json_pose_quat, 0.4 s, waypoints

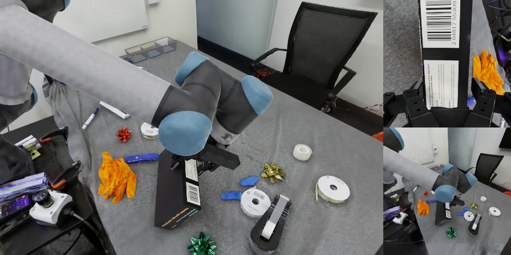R 454 -395 110, -48 30 -83, -70 44 57, 64. Camera 271 -725 601, 40 63 -67, 82 -58 -5
{"arm": {"position": [0.454, -0.395, 0.110], "rotation": [0.141, 0.463, -0.835, -0.260], "gripper": 0.064}}

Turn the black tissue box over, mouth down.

{"arm": {"position": [0.475, -0.406, 0.079], "rotation": [0.180, 0.449, -0.810, -0.331], "gripper": 0.082}}
